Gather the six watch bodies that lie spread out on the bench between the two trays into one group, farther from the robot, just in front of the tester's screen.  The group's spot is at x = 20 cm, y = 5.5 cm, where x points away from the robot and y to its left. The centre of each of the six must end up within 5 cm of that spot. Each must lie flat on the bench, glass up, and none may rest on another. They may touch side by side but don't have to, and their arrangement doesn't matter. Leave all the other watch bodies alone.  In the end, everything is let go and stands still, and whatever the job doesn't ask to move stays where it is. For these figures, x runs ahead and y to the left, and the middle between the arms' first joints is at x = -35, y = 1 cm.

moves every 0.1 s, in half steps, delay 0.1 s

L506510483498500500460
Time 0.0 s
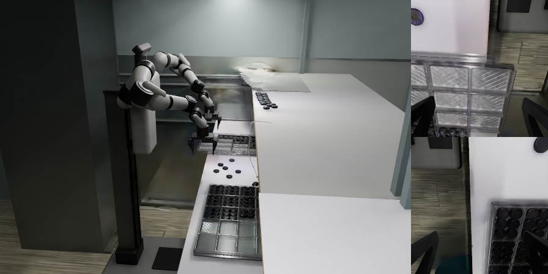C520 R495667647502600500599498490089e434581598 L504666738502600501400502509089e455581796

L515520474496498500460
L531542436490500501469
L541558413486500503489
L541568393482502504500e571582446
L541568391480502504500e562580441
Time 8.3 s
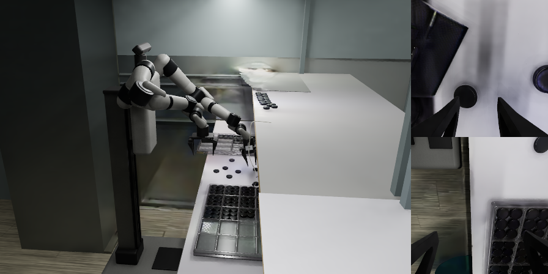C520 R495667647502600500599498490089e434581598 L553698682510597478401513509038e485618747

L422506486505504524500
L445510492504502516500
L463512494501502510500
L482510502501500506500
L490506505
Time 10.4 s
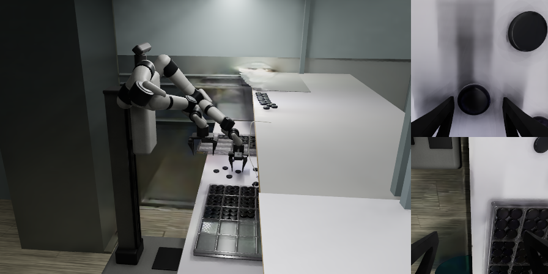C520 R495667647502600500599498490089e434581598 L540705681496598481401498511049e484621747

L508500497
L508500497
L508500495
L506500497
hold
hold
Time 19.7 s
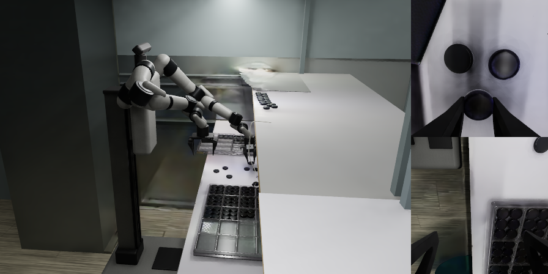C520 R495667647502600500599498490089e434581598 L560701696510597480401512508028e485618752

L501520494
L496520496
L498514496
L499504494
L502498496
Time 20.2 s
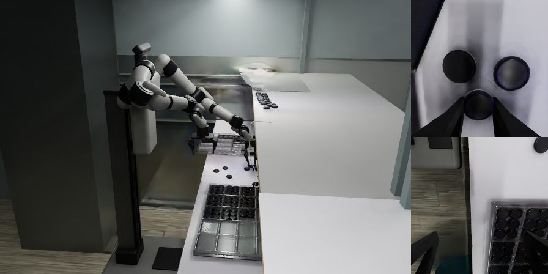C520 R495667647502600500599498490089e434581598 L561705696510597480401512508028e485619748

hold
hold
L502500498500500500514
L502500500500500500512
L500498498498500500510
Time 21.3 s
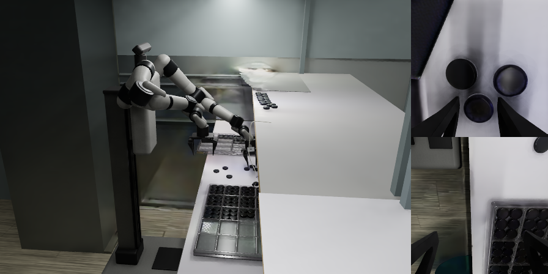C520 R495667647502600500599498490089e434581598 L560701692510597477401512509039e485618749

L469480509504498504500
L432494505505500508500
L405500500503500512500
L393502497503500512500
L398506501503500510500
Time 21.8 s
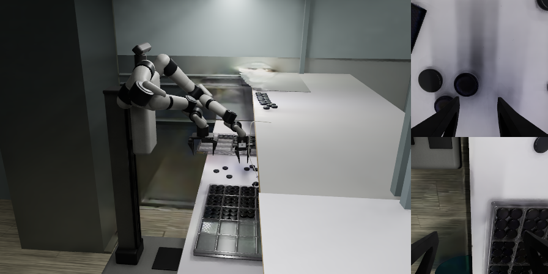C520 R495667647502600500599498490089e434581598 L544697690505597478401507511039e483617758

L402510503503500510500
L412512501503500510500
L438514505505498506500
L460516504
L483512506
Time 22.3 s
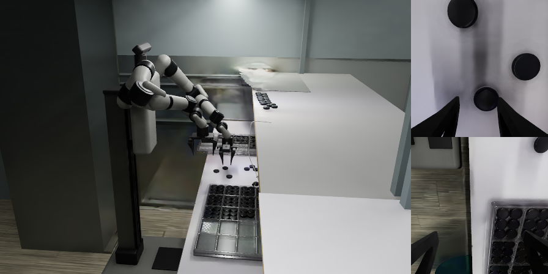C520 R495667647502600500599498490089e434581598 L526698688499598479401502512039e480618764

L493506507
L497504508
L497504508
L499502508
L497502506
L496502504
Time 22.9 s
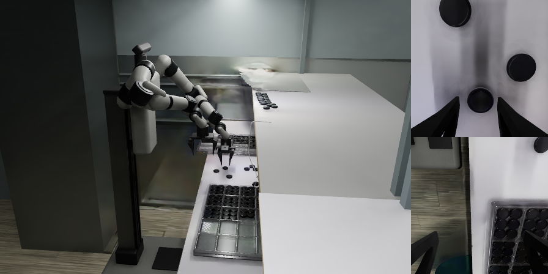C520 R495667647502600500599498490089e434581598 L524699689499598480401501511039e479619764

hold
hold
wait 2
L502510504500500502512
L503518508500500502512
L503522506498500502507
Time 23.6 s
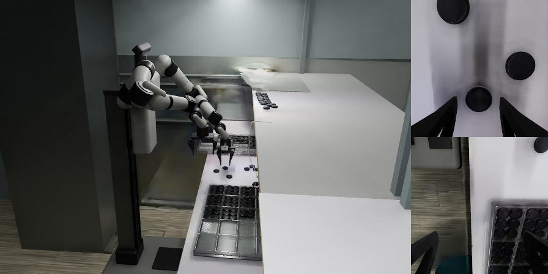C520 R495667647502600500599498490089e434581598 L524701690498598481401500510049e479619765

L500520498
L502516498
L508510497
L508504497
L508500497
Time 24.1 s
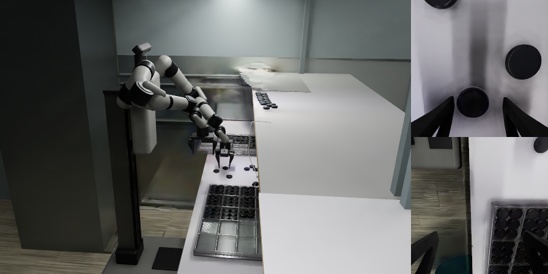C520 R495667647502600500599498490089e434581598 L523705692497598481401499510050e478621765

L508498495
L508498495
L508498497
L504500498
hold
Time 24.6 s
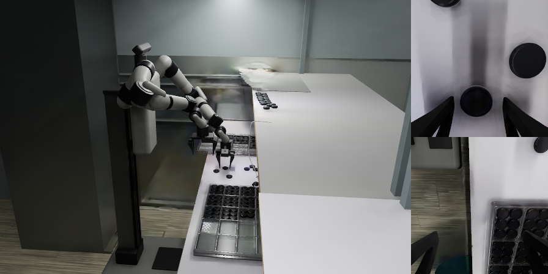C520 R495667647502600500599498490089e434581598 L524705692497598480401499510050e478621765

hold
L500498498500502498461
L500498498500500500461
L500500500500500500474
L498500500500500500483
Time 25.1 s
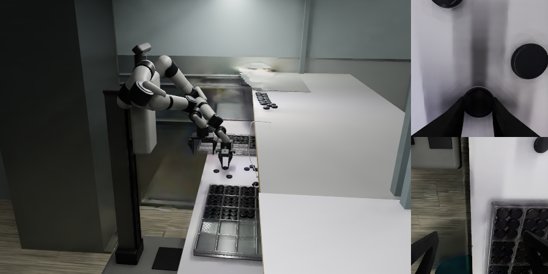C520 R495667647502600500599498490089e434581598 L524705691498598480401500511028e478621765

L498500500500500500483
L498500500500500500483
L498480502
L500458502
L514460502
L536472516
L565490525
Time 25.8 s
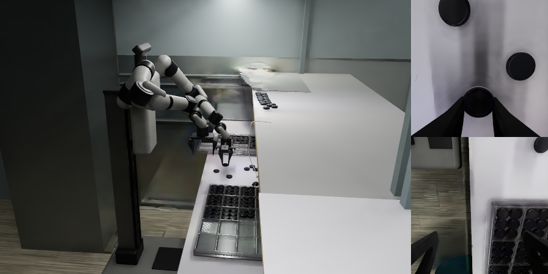C520 R495667647502600500599498490089e434581598 L526699691498598479401501511028e480618764

L591492522
L597498526
L584500511
L553514504
L532522503
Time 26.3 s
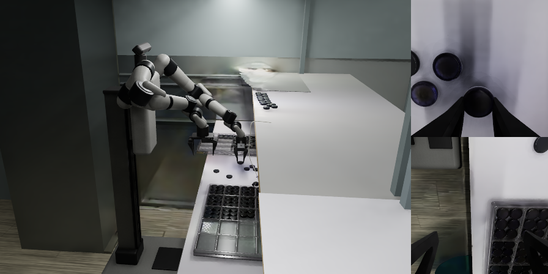C520 R495667647502600500599498490089e434581598 L547700698499598480400501510028e483616759

L510522495
L499520492
L493520495
L498516500
L500506500
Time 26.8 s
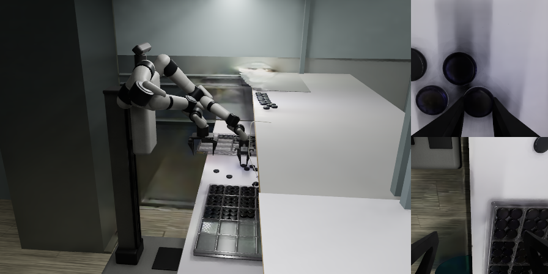C520 R495667647502600500599498490089e434581598 L550705698498598480401500510028e484618755

hold
hold
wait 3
L500500498500500500514
L500500498500500500512
L500500500500500500510
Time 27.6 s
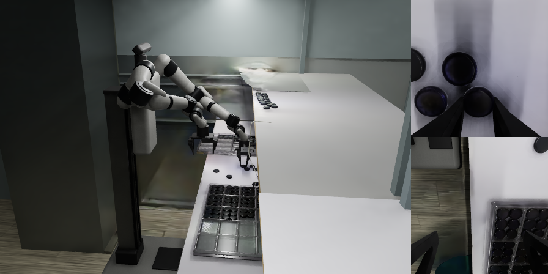C520 R495667647502600500599498490089e434581598 L549705697498598480401500511038e484618755

hold
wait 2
L500478500
L500458500
L488460483
L482476480
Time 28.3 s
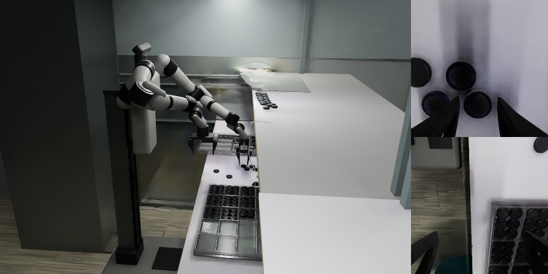C520 R495667647502600500599498490089e434581598 L549701695499598479401501511038e484618755

L456492448
L439496420
L433496401
L432496391
L438502406
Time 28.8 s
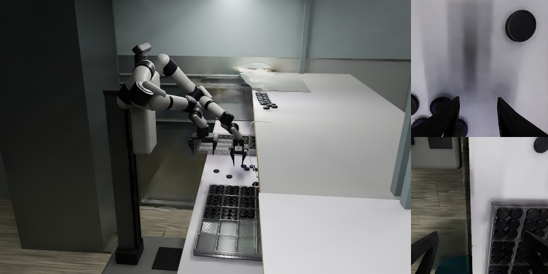C520 R495667647502600500599498490089e434581598 L537698678499598480401501510038e484618750

L443508418
L460510442
L474512461
L491512489
L496510504
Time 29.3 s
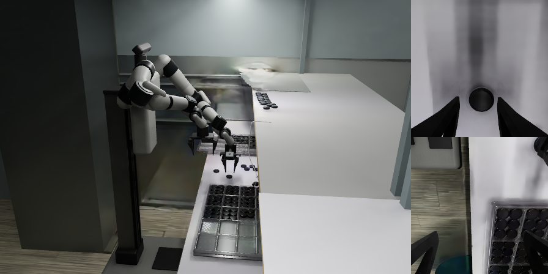C520 R495667647502600500599498490089e434581598 L528699662498597478401500512038e484622741

L499506506
L499504506
L499504506
L500502504
hold
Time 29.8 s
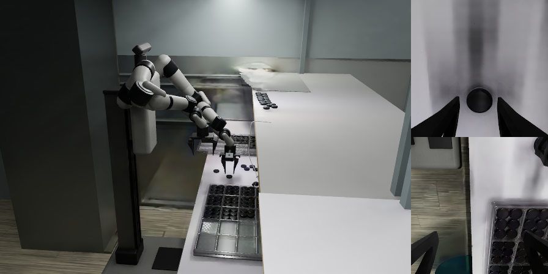C520 R495667647502600500599498490089e434581598 L528699663498598479401500511038e483622741

hold
L500510504502500500512
L501518508500500500512
L501522506500500500507
L498520498
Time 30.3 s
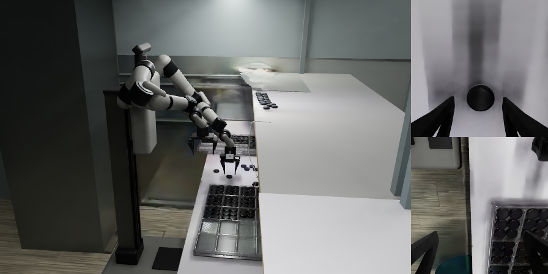C520 R495667647502600500599498490089e434581598 L528702665498598480401500510049e483623741

L500514498
L499510494
L501502492
L499500492
L499498492
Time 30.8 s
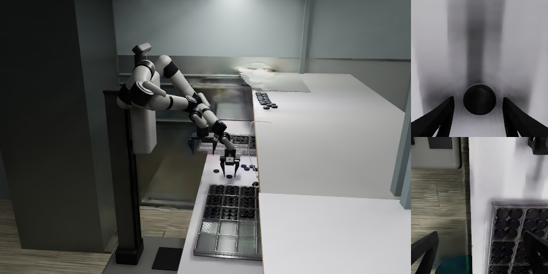C520 R495667647502600500599498490089e434581598 L528705667498598482400500510049e482624741

L499498492
L499498492
L499498494
L500498496
hold
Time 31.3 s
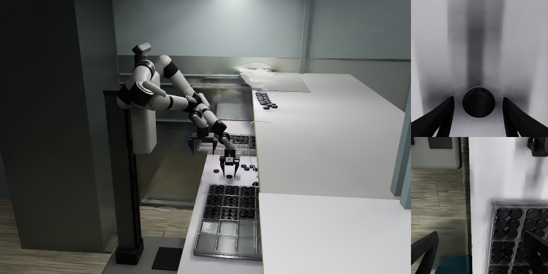C520 R495667647502600500599498490089e434581598 L528705666498598481401500510049e482624740

hold
L500500500500500500461
L500500500500500500461
L500498500500500500474
L500500500500500500483
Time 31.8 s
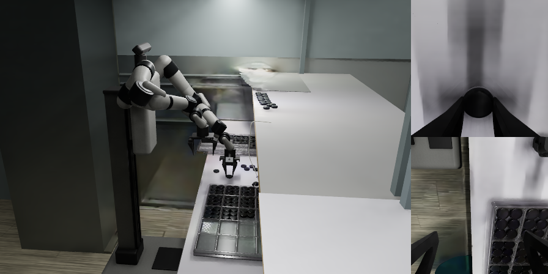C520 R495667647502600500599498490089e434581598 L528705666498598481401500510028e483624741

L500500500500500500483
L500500500500500500483
L500478500
L500458500
L512462515
L527476531502500498490
L554496569502496496490
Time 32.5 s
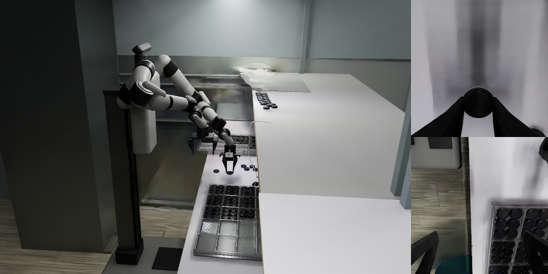C520 R495667647502600500599498490089e434581598 L530698665500598479401502512028e484622743

L574498587501496494490
L587496595501496490490
L585498595501496490490
L585504597501496490490
L587508597503496490490
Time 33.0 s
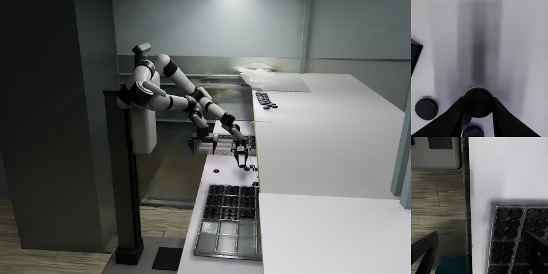C520 R495667647502600500599498490089e434581598 L550698685508597477401511509028e484619751

L578510588503496492490
L571508577501498492490
L548512551499498494490
L530514533
L512518515
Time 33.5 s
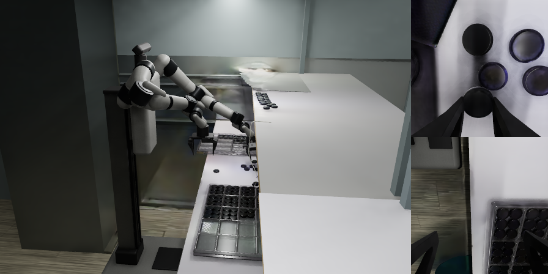C520 R495667647502600500599498490089e434581598 L566701704515597479402517507028e485618753

L504518498
L497518494
L498516498
L500508500
hold
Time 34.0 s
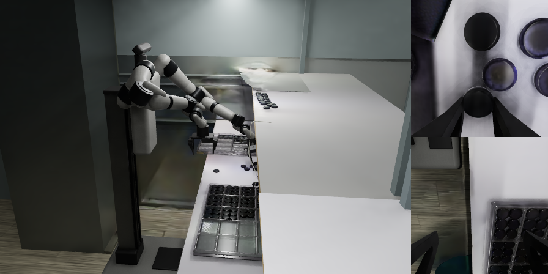C520 R495667647502600500599498490089e434581598 L567704703515597479402517507028e485619751

hold
hold
L500500500500500498514
L500500500500500498512
L498502502500500500510
